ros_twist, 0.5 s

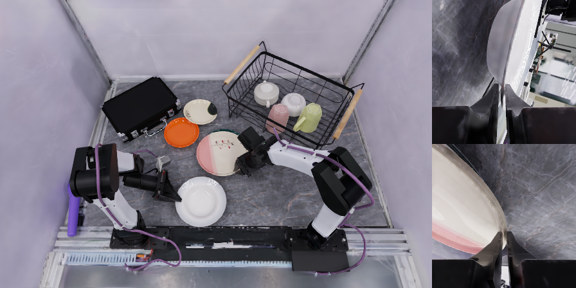R 247 -43 47, 19 22 -96, -82 -50 -28, 6. L 135 176 50, -7 -92 -39, -2 -39 92, 5. Camera -154 7 969, 49 3 -87, 2 -100 -3

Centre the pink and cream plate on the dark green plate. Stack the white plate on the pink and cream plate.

right_twist: {linear: {x: 0.012, y: -0.005, z: -0.007}, angular: {x: -0.02, y: -0.05, z: 0.02}}
right_gripper: {position: 0.000}
left_twist: {linear: {x: 0.001, y: 0.000, z: -0.001}, angular: {x: 0.00, y: -0.02, z: -0.01}}
left_gripper: {position: 0.000}
